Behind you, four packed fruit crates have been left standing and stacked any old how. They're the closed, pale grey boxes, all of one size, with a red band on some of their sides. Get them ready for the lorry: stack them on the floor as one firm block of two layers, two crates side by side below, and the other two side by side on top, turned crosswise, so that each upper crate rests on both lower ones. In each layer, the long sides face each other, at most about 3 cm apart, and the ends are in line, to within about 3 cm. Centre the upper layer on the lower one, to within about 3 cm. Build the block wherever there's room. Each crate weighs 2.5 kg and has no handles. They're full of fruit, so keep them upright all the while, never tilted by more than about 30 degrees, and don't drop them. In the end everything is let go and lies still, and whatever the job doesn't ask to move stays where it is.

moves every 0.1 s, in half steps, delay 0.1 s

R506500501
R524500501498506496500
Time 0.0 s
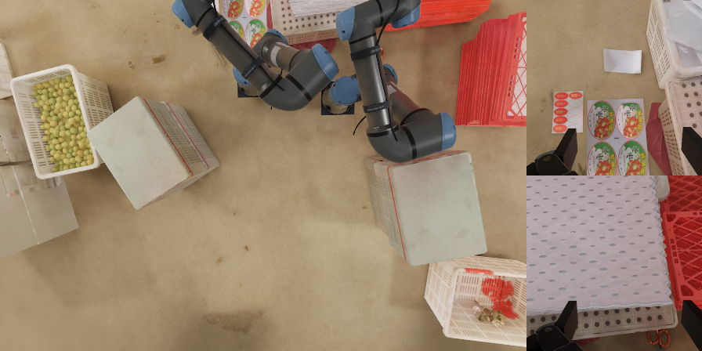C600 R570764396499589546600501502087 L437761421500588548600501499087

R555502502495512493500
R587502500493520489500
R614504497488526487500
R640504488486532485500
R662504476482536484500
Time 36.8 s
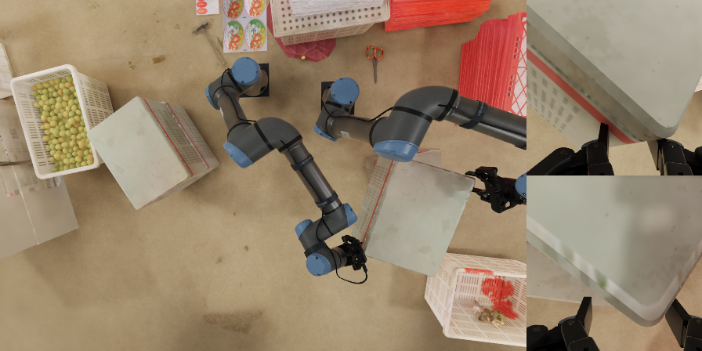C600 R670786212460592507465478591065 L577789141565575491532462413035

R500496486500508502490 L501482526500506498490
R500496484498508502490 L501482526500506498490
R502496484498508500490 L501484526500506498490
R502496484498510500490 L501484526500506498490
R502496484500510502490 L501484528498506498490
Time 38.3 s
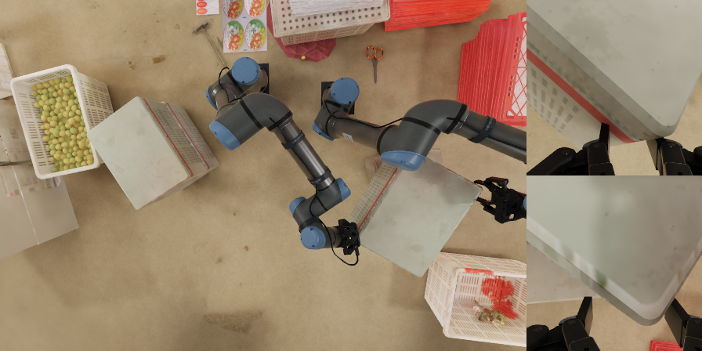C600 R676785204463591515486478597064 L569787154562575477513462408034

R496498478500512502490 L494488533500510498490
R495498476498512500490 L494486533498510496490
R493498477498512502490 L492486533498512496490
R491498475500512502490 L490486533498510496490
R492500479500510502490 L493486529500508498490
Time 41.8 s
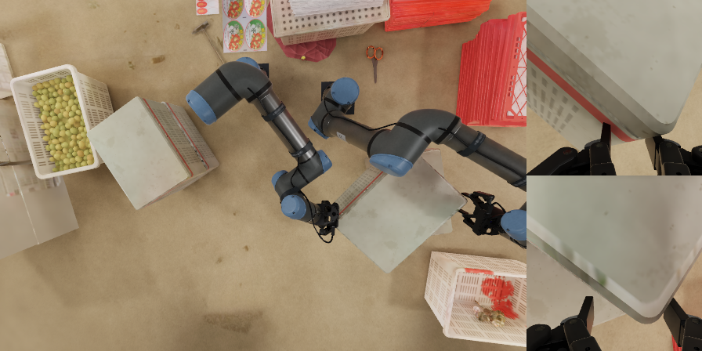C600 R664785193467591524508478597062 L548786168555575464492462408032

R483494496 L500490504
R484494498 L501490506
R486494498 L503490506
R488494497 L505490506
R490494497 L506490503
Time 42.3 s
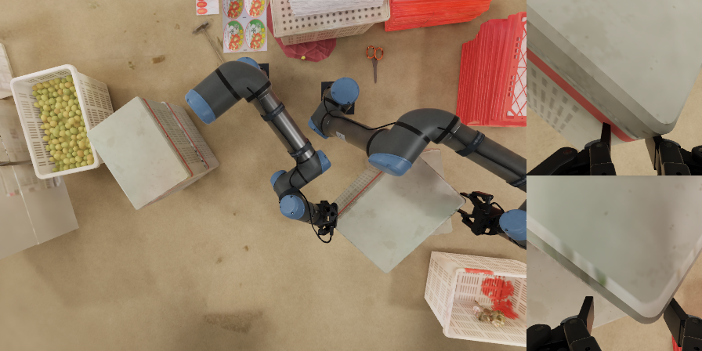C600 R663785193467591524508478597062 L547786168555575464492462408032

R490494497 L506490503
R489494495 L508490503
R490494497 L508490503
R490494497 L508490503
R490494497 L508490503
R490494497 L508490503
R485494496 L502488504
R481494496 L498488504
R475492497 L492488503
R472492497 L491490505
R465492496 L484490504
R461494496 L478490504
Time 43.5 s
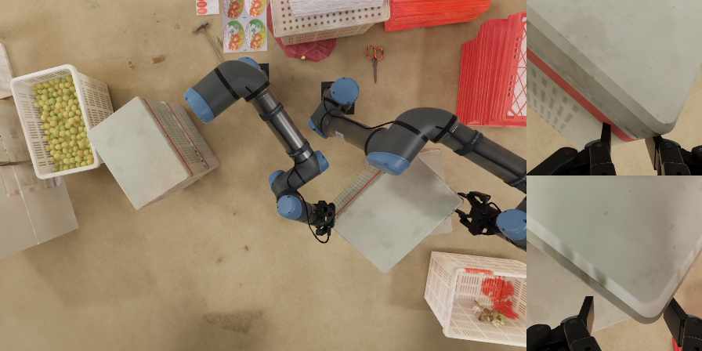C600 R660785193467591524508478597062 L544786168555575464492462408032

R457494495 L476488503
R457494495 L474488505
R457494495 L474488503
R457494497 L474490505
R457494497 L474490503
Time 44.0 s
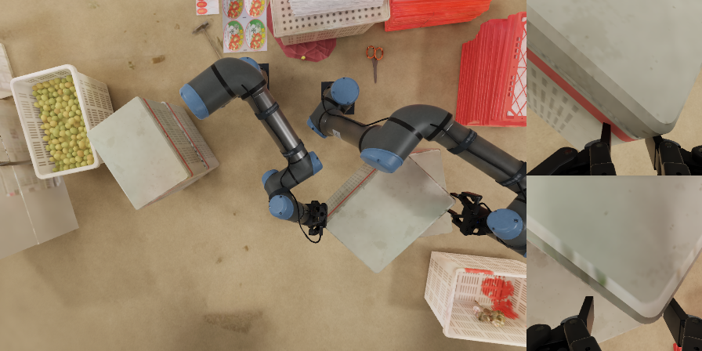C600 R652785193467591524508478597062 L536786168555575464492462408032

R457492497 L474490505
R457492495 L474490503
R457494495 L474490505
R457494495 L474490503
R457494497 L474490505
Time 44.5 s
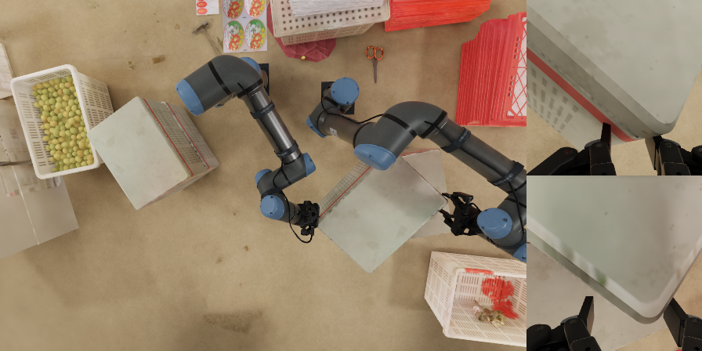C600 R645784192467591524508478597062 L529785168555575464492462408032

R457494497 L474490503
R457494497 L474490505
R457494495 L474490503
R459494497 L476490505
R457494495 L474490503
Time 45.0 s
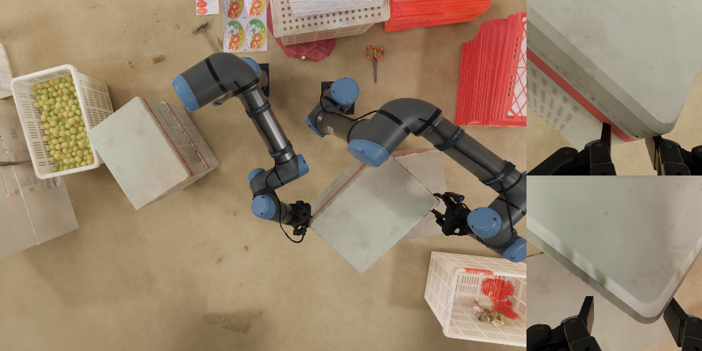C600 R638784192467591524508478597062 L522785167555575464492462408032

R459494497 L476490503
R457494495 L474490503
R457494497 L474490505
R455494497 L472490505
R457494497 L476490503
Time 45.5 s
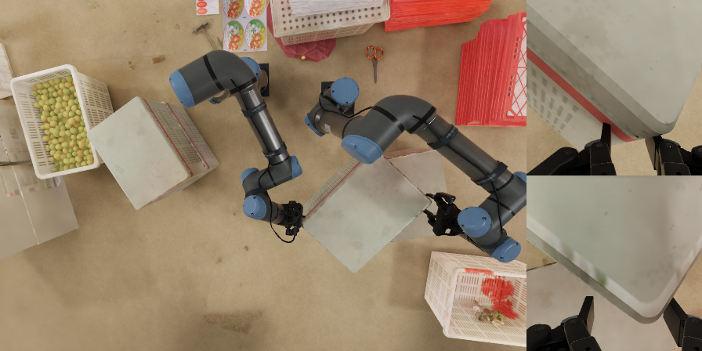C600 R630784192467591524508478597062 L514785167555575464492462408032

R459496497 L476492503
R459496497 L476492503
R457496497 L474492503
R457494497 L474490503
R457494497 L474490503
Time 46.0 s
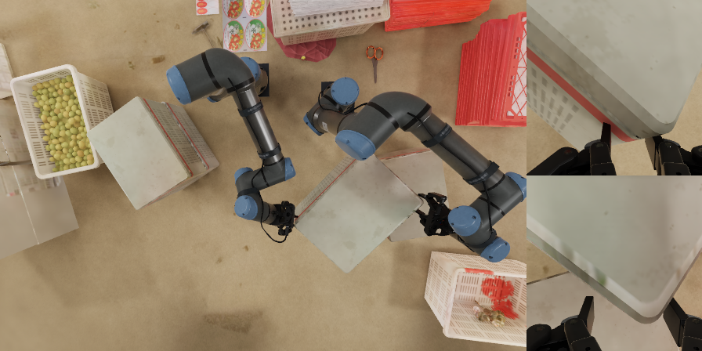C600 R623783191467591524508478597062 L507785167555575464492462408031

R457496497 L474490505
R457496497 L474492503
R459496497 L474492505
R459496497 L476492503
R459496497 L474492503
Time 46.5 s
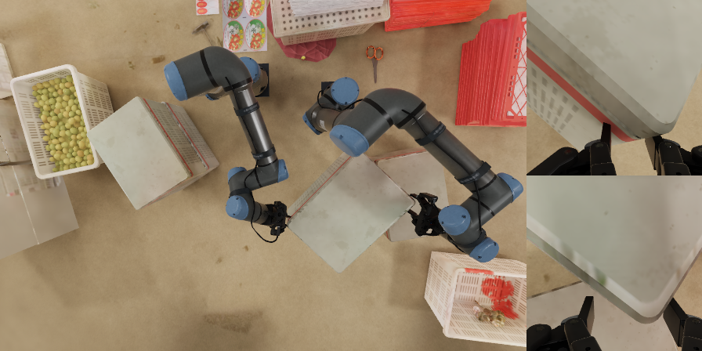C600 R616783191467591524508478597062 L500785167555575464492462408031

R457496497 L474492503
R458496499 L474492503
R458498499 L474492503
R458498499 L474494503
R457498497 L474494503
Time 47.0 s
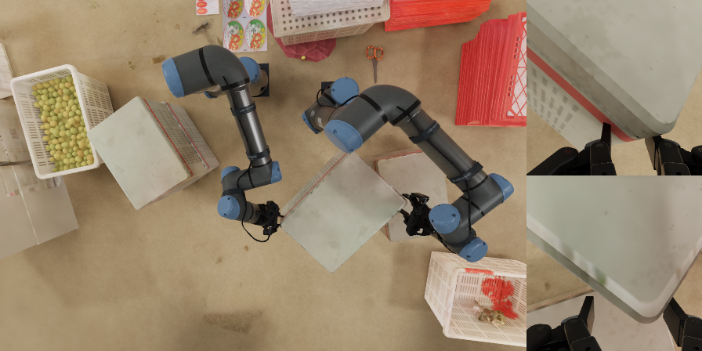C600 R609784191467591524508478597062 L492785167555575464492462408031

R460498499 L476494503
R460500499 L476494503
R460500499 L476494503
R458500499 L474496503
R460500499 L474496505
